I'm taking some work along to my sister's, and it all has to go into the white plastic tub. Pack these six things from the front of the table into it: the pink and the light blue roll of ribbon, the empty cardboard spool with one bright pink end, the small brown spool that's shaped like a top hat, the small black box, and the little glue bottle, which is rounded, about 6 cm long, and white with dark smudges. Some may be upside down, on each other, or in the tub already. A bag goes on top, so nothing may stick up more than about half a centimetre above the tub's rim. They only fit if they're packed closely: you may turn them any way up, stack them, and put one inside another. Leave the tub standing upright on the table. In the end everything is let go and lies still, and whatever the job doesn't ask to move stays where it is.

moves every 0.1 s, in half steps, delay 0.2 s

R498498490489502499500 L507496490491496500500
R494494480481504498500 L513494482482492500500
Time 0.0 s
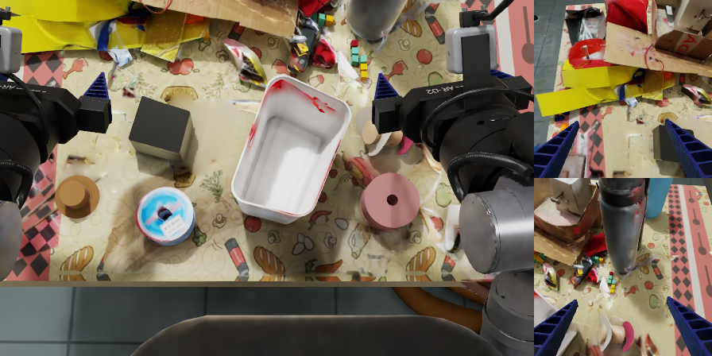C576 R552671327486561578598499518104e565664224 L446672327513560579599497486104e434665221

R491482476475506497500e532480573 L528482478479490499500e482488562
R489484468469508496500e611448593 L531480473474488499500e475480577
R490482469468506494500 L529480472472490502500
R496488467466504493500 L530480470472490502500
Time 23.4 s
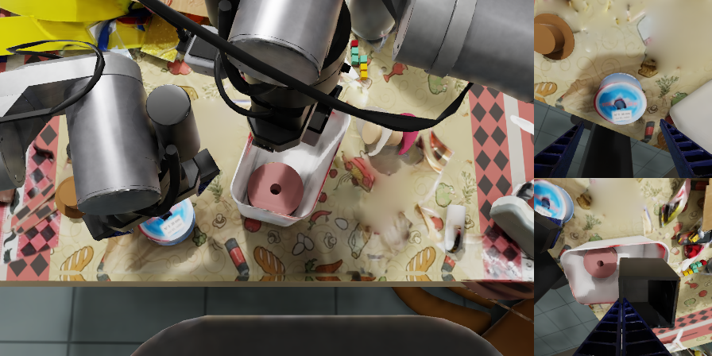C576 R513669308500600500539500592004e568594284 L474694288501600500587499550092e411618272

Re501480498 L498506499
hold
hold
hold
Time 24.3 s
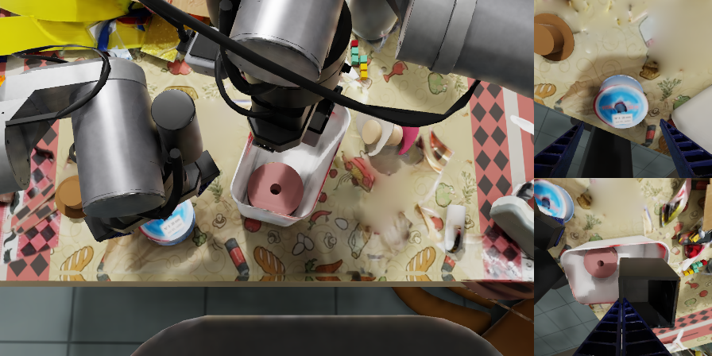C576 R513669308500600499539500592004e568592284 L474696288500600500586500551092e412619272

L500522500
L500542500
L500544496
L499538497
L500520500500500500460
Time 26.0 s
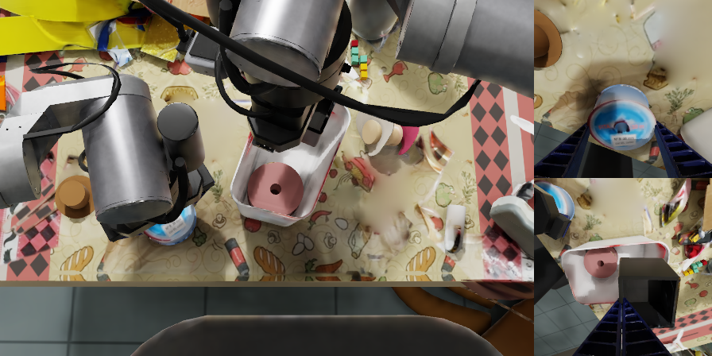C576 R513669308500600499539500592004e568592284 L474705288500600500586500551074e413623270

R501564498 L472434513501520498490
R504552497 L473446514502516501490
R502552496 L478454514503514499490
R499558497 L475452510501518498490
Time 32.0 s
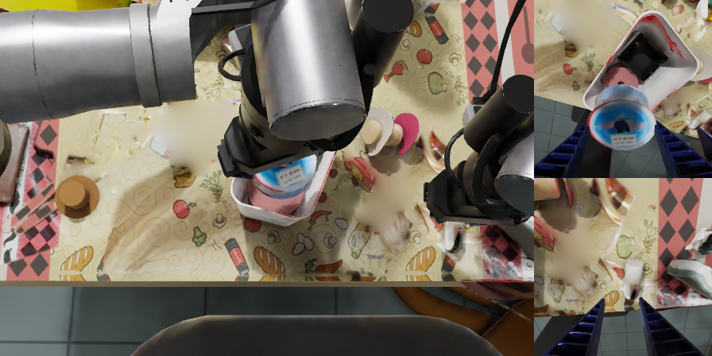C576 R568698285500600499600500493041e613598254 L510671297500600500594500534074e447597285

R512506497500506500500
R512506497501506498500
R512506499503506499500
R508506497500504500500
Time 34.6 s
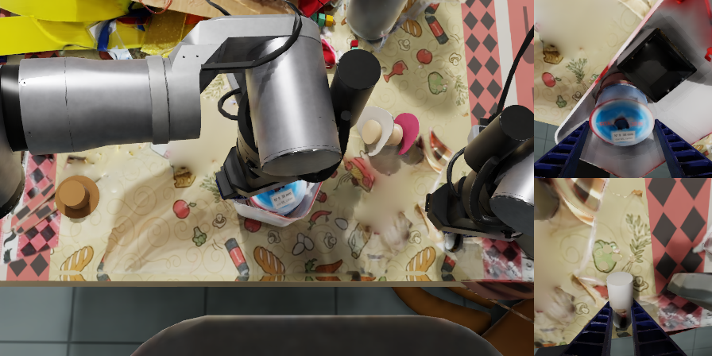C576 R571712284500600500599500485021e613604253 L510693296500600500594500534079e447608284

hold
R492474503501500498490 L500478500
R485446504499502497490 L499456502
R449434514499504497490 L497426507501500498490
R423438517501506494490 L493410506501500498490
R419448517500504496490 L469440505503498499495
R433456515500504496490e462518544 L443476504
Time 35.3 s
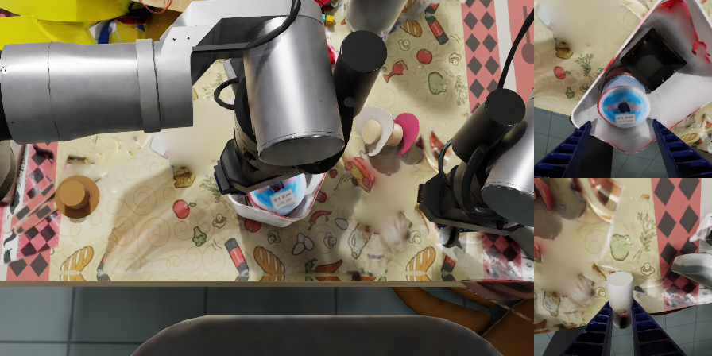C576 R565702284503600499598497482021e611602256 L509682296500600499594501534073e445604284

R440460514501506494490e459518540 L428492499
R439460513500504496490 L430496498500498500500
R440460514498504495490 L430498498e434508486
R442460515500506496490 L430500498e433508482
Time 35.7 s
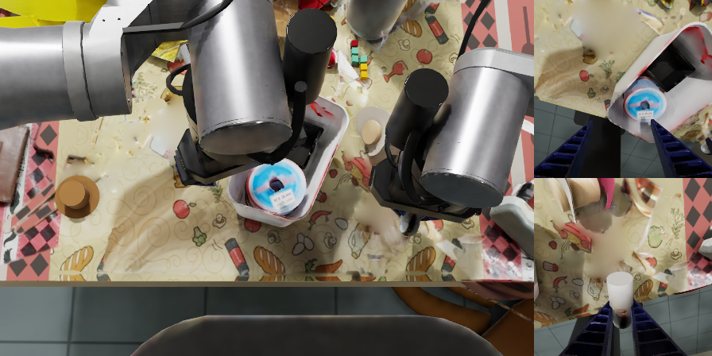C576 R551693287506600498597493478021e602605266 L497677296500600500593500536070e434600283

R442460515500506496490 L430500498498498499500
R442460515500506496490 L430500498
R441460516500506496490 L432500499
R442460515498504495490 L432506499500498500500
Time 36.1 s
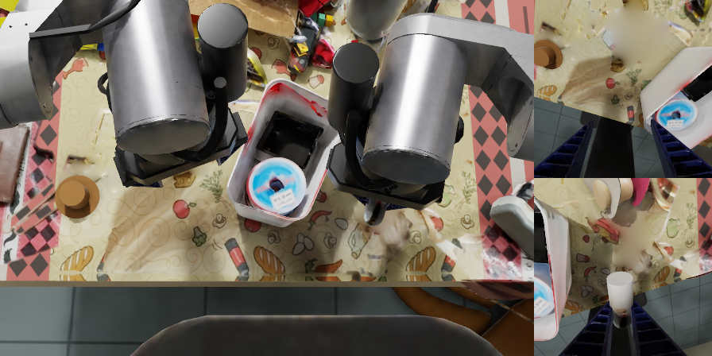C576 R538685289510599496596490474021e591604274 L482677296500600500593500537070e420600280

R440460514499506493490 L432510499
R439462516501506494490e431464529 L432514499500498500500
R445474514500504496490e439462522 L438526500
R456484514502504496490 L443538499501496498500
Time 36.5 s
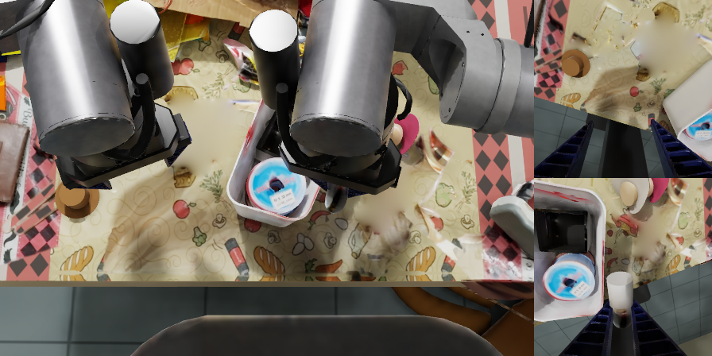C576 R526677291514599495594485471021e578602281 L467678296499600500592501538070e408600274

R457490511500506496490 L442542497e461522466
R475494506 L446548497e468526469
R495498502e490474502 L457546497498498499500
Re500468500 L462540500
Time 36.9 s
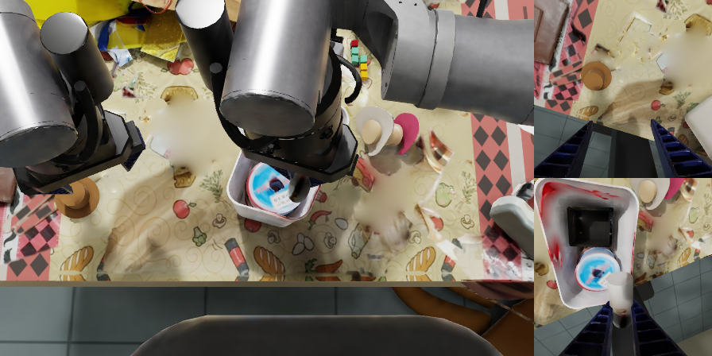C576 R516673293516599494593483468021e567597284 L455686296500600500592500539070e399602267

R505498504 L469534501499496502500
L482520500
L485516499
L483516503
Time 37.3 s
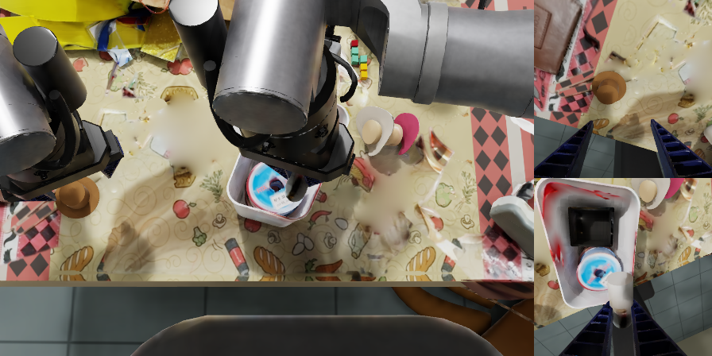C576 R516673293516598494593483467021e566594285 L449693296500600500591500541070e396605263

Re498478499 L482516500
Re498476499 L486514502
R502498505 L487512500
L488510501
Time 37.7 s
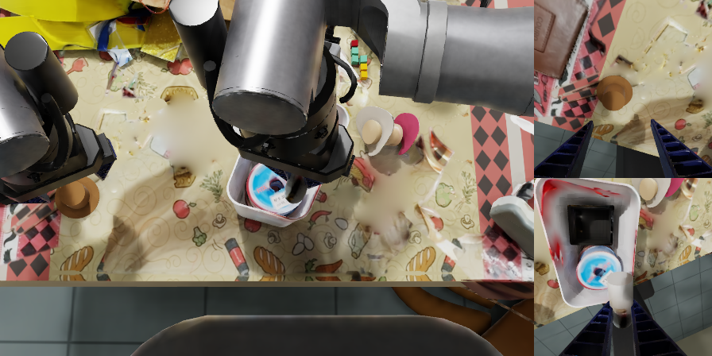C576 R516673293516598494593483467021e566592285 L446696296500600500591500541070e395606262

L490508502
L490508502
L488510501
L491508500
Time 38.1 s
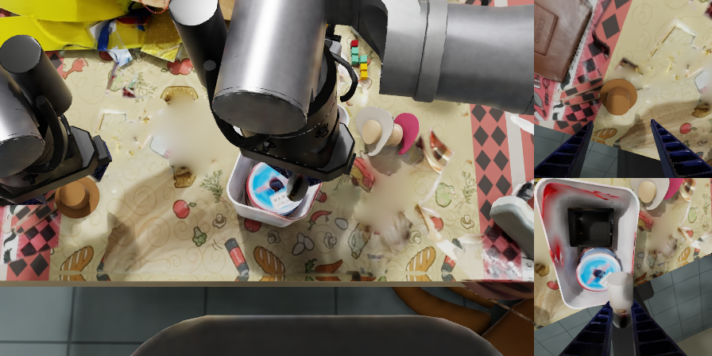C576 R516673293517598494593482467021e566591285 L444698296500600499591500541070e394606262

Re498486499 L496504500
Re498486499
hold
hold
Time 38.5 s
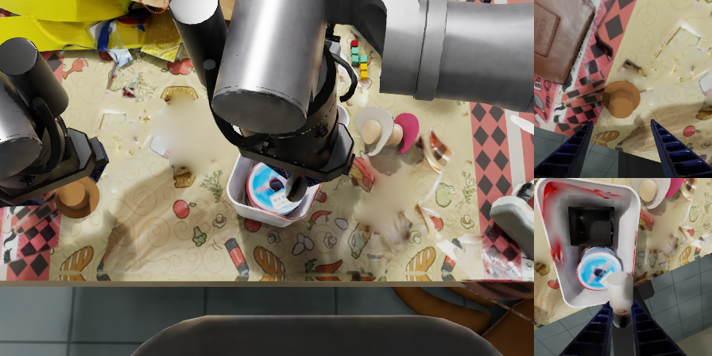C576 R516673293516598494593483467021e566590285 L443699296500600499591500541070e394607261

hold
hold
R497522496500502500490 L497522501
R494544495500506500490 L497546501
R499560493 L500550496
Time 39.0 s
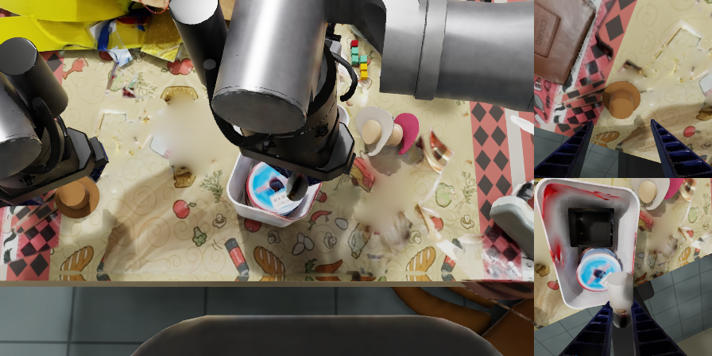C576 R516674293516598494593483467021e565590285 L443700296500600500591500541070e394607261

R505564494 L499542497
R505548494 L501522498500498500460
R503532495 L501506498500498500460
R501526498 L502500501501500498460
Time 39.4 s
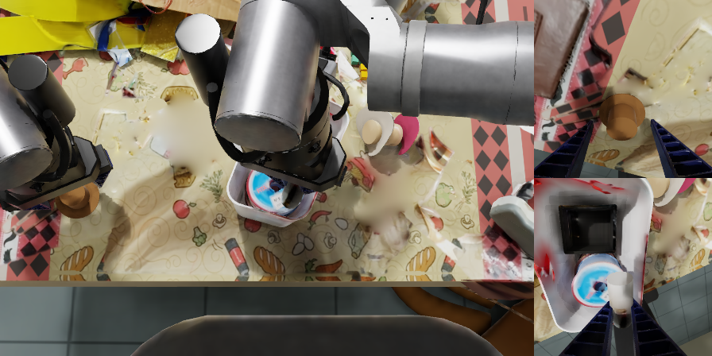C576 R516685293516598494592483465021e564595285 L443709296500600500591500541063e395611261

R502526496 L503500499501500498460
R501516498500500500514 L503500499500500500460
R501506498499498502509e503512499 L503500499500500500460
R501502498500498500506e503510499
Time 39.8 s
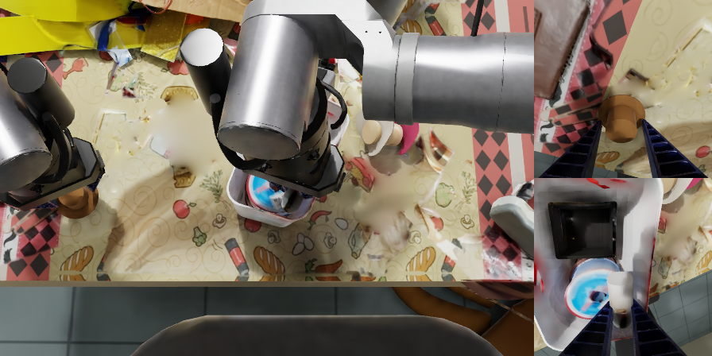C576 R516690293516598494592483465021e564598285 L443709296500600500591500542050e395612261

R502502496
R500500496
R500500496
L508472497
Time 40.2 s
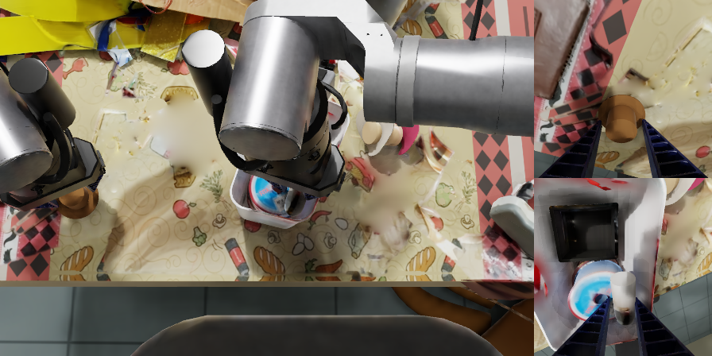C576 R516690293516599494592483465029e565600285 L443709296500600500591500542050e395611261

L518446495500498500490
R500484500 L537444496502494501490
R500468500 L553456487502492501490
R498460504 L561462483500492500490
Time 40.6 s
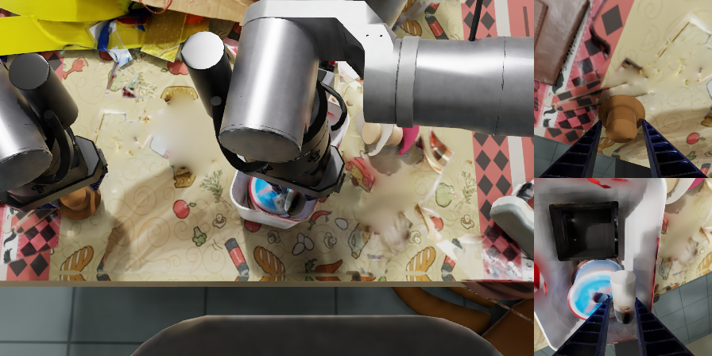C576 R516690292516598494592483466029e565599285 L445703294500600500590500544050e395609262

R499476502 L536476490e512510508
R505476504500506504513 L536476490501496498490e512512508
R511468505501512507513 L547470485500492500490
R514462509503514508508 L561462483500492500490
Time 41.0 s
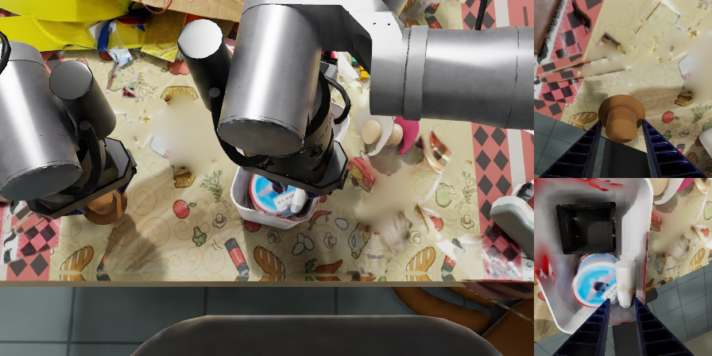C576 R516684292516599494592483465032e566596285 L455697291500600500587500549050e399609265

R506476505502508505500 L535476492
R509490509503512508500 L535478492503496499490
R516498508503518512500 L546468487502492501490
R523500508503520512500 L561460483502494501490
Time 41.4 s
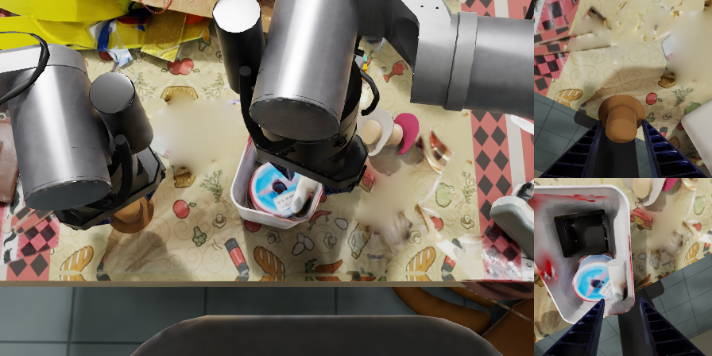C576 R519679293512599493590487458042e572593284 L464692288500600499584500553050e403610268

R512500503501512507500 L535476492
R511500505501512507500e530510488 L535478492501496498490
R516500508504518511500 L546470487500490500490
R523500508503522512500 L561462484502492501490
